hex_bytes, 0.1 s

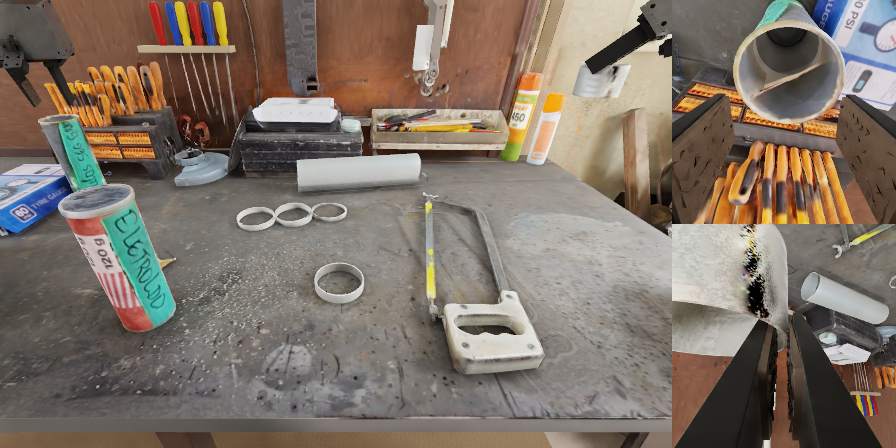R 428 49 580, -43 70 56, -79 1 -62, 4. L -565 120 672, -6 96 27, -97 0 -23, 51. Base. Head 0 32. Camera 342, 0 53 85, 100 0 0

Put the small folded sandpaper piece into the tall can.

800800800800800800FFF7EB7FF7C08007E6800012800800800800800
